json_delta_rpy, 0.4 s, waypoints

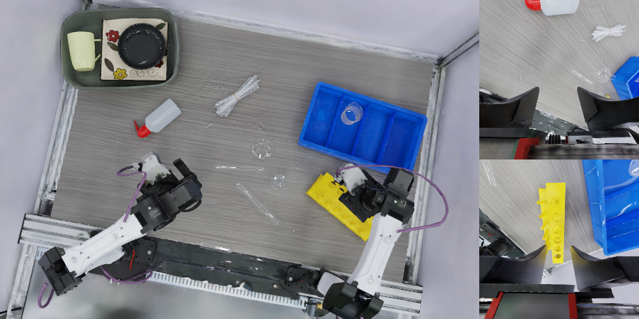R 262 -355 152, 17 30 -94, 87 -50 0, 53. L 216 153 163, 56 14 -82, 62 -73 29, 85. Camera 147 -22 1526, 12 1 -99, 18 -98 1

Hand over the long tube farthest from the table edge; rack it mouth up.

{"right": {"position": {"x": -3.3, "y": 1.4, "z": 5.8}, "rotation": {"roll": -0.2, "pitch": 0.1, "yaw": 0.0}, "grip": 0.62}, "left": {"position": {"x": -5.8, "y": -47.4, "z": -20.8}, "rotation": {"roll": -2.9, "pitch": 11.1, "yaw": 3.2}, "grip": 0.84}}
